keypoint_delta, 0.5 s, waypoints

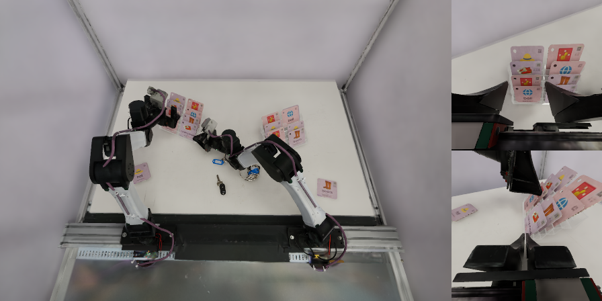R -140 902 587, -88 5 47, 47 -2 88, 0. L -255 841 685, 40 32 86, 90 5 -44, 90. Camera 941, -1 87 50, 100 1 0

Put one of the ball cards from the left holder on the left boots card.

R499511496500511498500511498 L496528496504500498495503501
